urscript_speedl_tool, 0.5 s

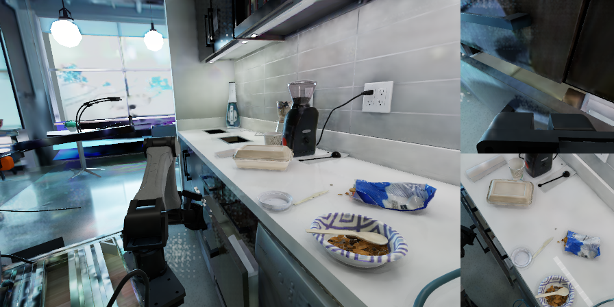R -136 528 885, 59 39 71, 77 -1 -64, 0. Camera 283, -1 23 97, 100 4 0

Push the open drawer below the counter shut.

speedl(in_tool([0.011, 0.016, 0.024, 0.00, 0.00, 0.00]), a=5)
rq_move(255)
